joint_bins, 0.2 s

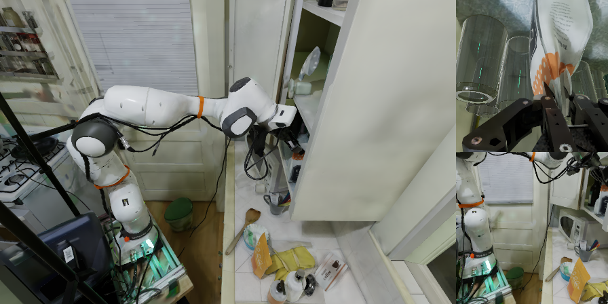R joints -8 -11 -22 -114 -11 148 9, 575 -348 525, 56 -39 -73, 55 84 -3, 15. Camera -10 -688 1025, 46 62 -63, 80 -60 0

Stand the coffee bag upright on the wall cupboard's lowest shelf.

128 131 127 130 131 129 126 0
